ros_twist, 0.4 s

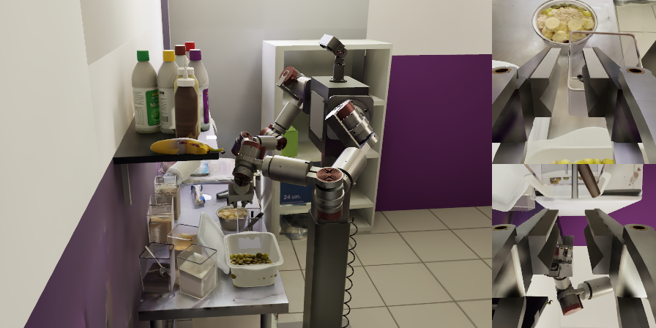R 327 146 200, 6 95 -29, -100 7 1, 20. L 383 298 193, -3 -77 -64, -100 1 4, 17. Camera 515 1775 891, -10 -93 -34, -99 11 0

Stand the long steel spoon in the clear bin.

right_twist: {linear: {x: -0.003, y: 0.002, z: 0.001}, angular: {x: 0.00, y: 0.00, z: 0.00}}
right_gripper: {position: 0.022}
left_twist: {linear: {x: -0.002, y: -0.003, z: -0.004}, angular: {x: 0.01, y: 0.02, z: -0.01}}
left_gripper: {position: 0.017}
